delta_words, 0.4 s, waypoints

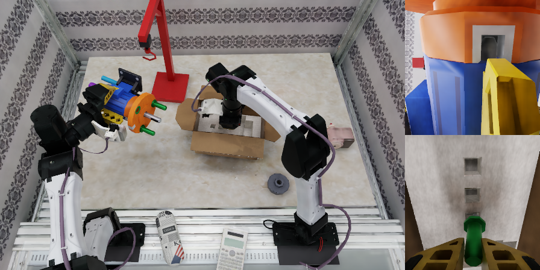R 77 814 508, 0 99 11, 15 -11 98, 12. L -252 627 458, 58 14 80, -6 99 -13, 86. Camera 956, -2 87 49, 100 2 0

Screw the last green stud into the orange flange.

R right 2 up 17 near 4 tipnear 1 tipright 1 close 12 L right 0 close 40
